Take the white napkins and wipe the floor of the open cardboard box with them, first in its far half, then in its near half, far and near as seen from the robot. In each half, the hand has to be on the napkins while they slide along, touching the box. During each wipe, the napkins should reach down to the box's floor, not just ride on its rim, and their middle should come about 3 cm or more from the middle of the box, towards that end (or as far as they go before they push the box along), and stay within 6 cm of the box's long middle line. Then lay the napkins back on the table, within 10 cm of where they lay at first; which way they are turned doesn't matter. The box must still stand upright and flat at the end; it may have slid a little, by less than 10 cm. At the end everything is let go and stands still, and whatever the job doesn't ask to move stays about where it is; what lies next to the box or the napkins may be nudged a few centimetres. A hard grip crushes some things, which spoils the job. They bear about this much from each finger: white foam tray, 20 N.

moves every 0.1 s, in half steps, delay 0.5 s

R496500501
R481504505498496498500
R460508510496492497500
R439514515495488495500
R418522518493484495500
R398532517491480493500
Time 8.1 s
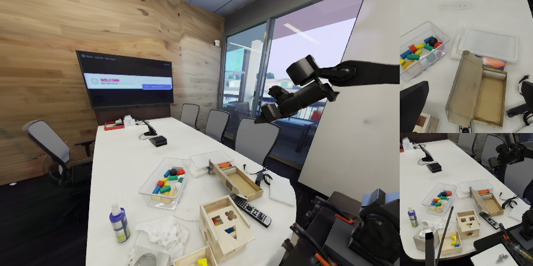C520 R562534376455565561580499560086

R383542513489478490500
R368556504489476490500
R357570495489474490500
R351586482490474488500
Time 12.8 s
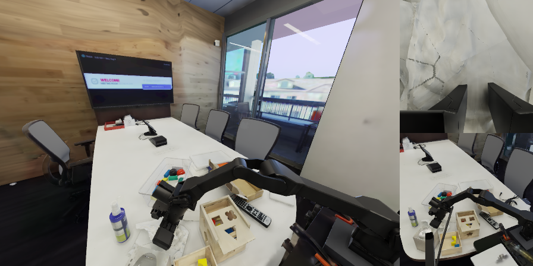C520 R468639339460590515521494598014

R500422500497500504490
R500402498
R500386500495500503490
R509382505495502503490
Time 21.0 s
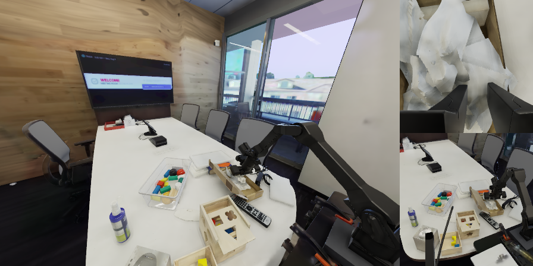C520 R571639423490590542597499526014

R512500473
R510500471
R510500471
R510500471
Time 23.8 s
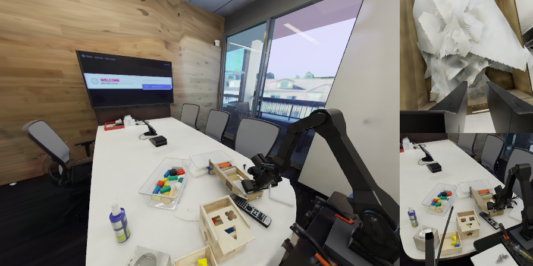C520 R577638392490590542597499526014

R490502525
R490502525
R488500525
R490478529
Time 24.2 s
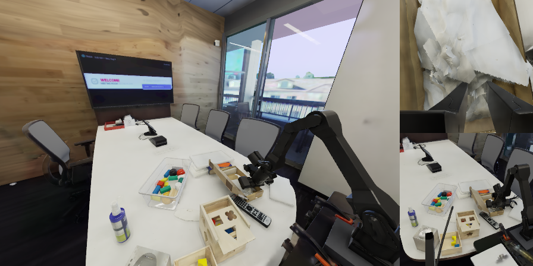C520 R575638397490590542597499526014

R490458529
R495428519
R500410510
R503392507
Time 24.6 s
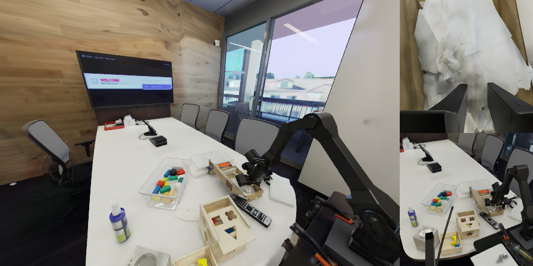C520 R573638402490590542597499526014

R503384507
R495380503
R486382498500496500490
R473386490500490500490
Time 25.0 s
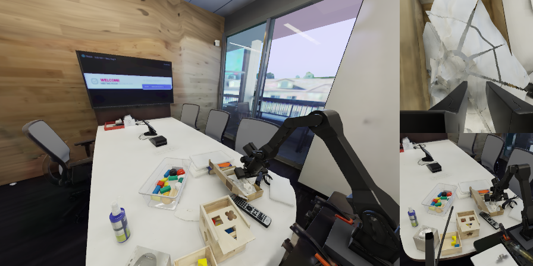C520 R571628406490590542597499526014

R464386486500488500490
R464404486500490500490
R468416487500490500490
R477440491500492500490
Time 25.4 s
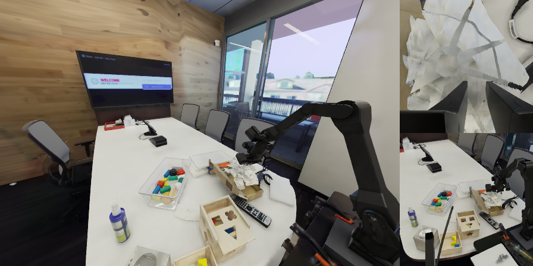C520 R571606408490590542597499526014

R483456493
R488478496
R494490497
hold
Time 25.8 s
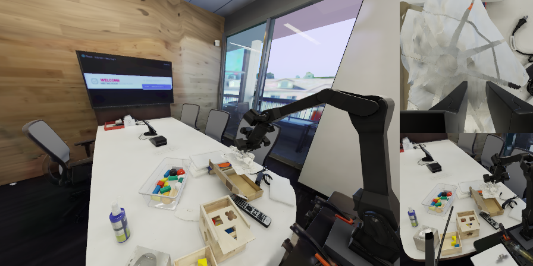C520 R564585406487590541594498533013

hold
hold
hold
hold
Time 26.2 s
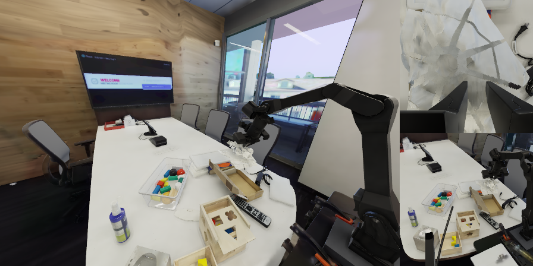C520 R561577404486590541593499536013

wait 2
R486502500500494500490
R444506496500484500490
R389512483500470500490
R336520463500456500490
R299532438498446500490
R275540406498440500490
R269548370500436500490
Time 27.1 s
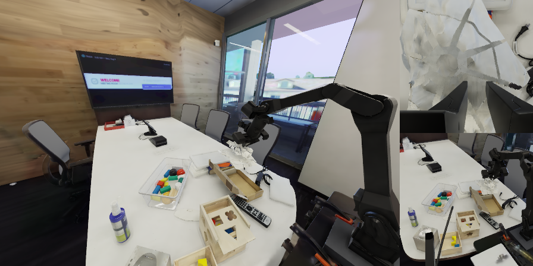C520 R559577405485590541593498537013

R279556340500436500490
R303560317500438500490
R336558312500442500490
R376552326500450500490
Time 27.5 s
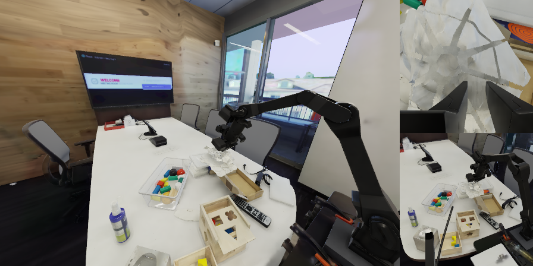C520 R526582395474590533577499564013

R416542362500464500490
R452526414500478502490
R483510467500492500490
R499502496
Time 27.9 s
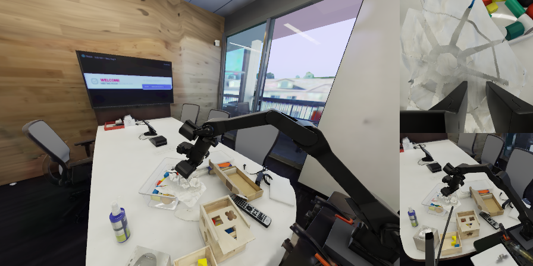C520 R484594362462591519542499591013

hold
hold
hold
hold
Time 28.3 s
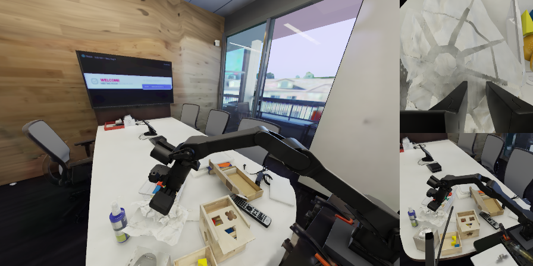C520 R469601338459591509521499598013

R498522502
R491572503
R490630500
R498662498
R509652497
R510602498
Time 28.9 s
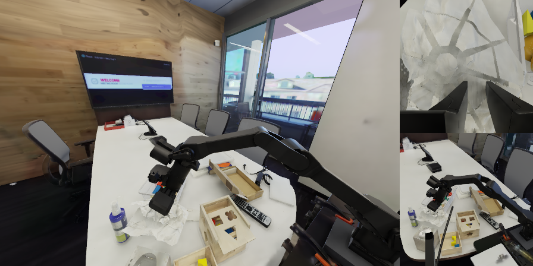C520 R469602338459591509521499598013

R504542499
R498506500
R498496502
hold
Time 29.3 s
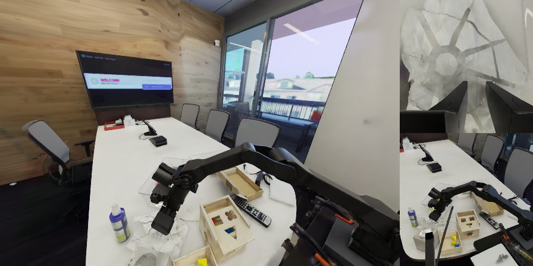C520 R469627338459591509521499598013

hold
hold
R500500498500500500540
R500500500500500502540
